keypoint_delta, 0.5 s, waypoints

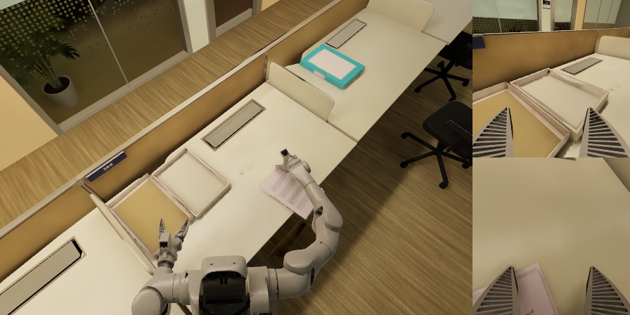R 281 1420 822, 0 82 58, 86 -29 41, 119. L -315 1265 409, -3 40 92, 100 -1 3, 119. Camera 1452, -1 86 52, 100 1 0

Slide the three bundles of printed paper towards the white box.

R511502493504500501497503497 L500500500496500500504500500
